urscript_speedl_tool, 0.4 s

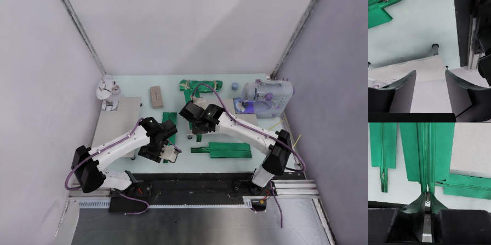R 51 765 416, -5 85 53, 99 -1 12, 8. L -194 805 334, -18 98 6, -32 0 -95, 54. Camera 958, -2 86 51, 100 2 0

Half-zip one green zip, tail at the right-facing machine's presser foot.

speedl(in_tool([-0.001, 0.000, -0.002, 0.00, 0.00, 0.00]), a=5) # right
rq_move(248) # right
speedl(in_tool([0.083, -0.034, -0.013, 0.20, -0.33, 0.57]), a=5) # left
rq_move(97) # left
